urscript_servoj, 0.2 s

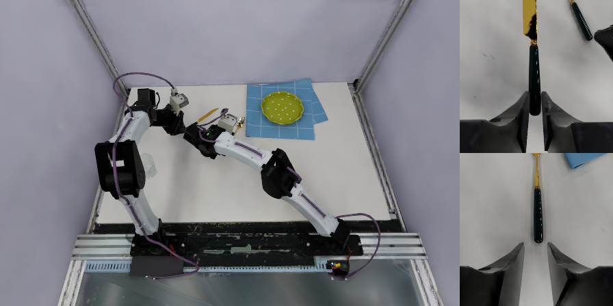R joints 55 150 141 -69 49 80, 394 79 63, 69 -31 -65, -47 -88 -8, 29. L joints 4 108 83 -36 43 43, 438 238 120, 40 -66 -64, -80 -60 11, 14. Camera -162 26 955, 50 3 -87, 0 -100 -3
servoj([0.9606, 2.6254, 2.4641, -1.2015, 0.8588, 1.3999]) # right
rq_move(171) # right
servoj([0.0716, 1.8934, 1.4480, -0.6256, 0.7420, 0.7477]) # left
rq_move(215) # left

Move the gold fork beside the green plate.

servoj([0.9600, 2.6192, 2.4602, -1.2003, 0.8580, 1.3957]) # right
rq_move(170) # right
servoj([0.0711, 1.9004, 1.4489, -0.6262, 0.7401, 0.7457]) # left
rq_move(255) # left
